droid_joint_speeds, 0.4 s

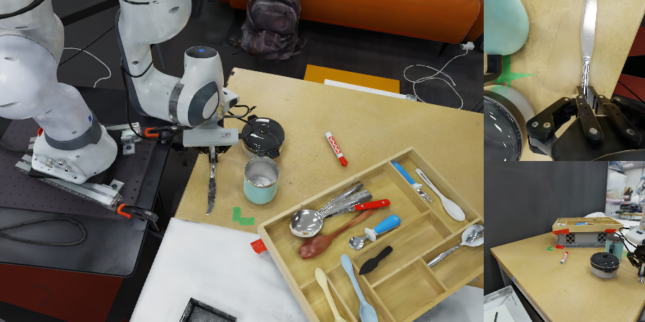R joints 11 20 -6 -156 -70 172 -25, 326 62 14, 3 -17 -98, -99 -14 -1, 15. Camera 472 -446 846, -6 52 -85, 99 12 0

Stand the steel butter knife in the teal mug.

[-0.52, -0.61, 0.63, -0.29, 1.43, -0.25, -1.25, 1.00]
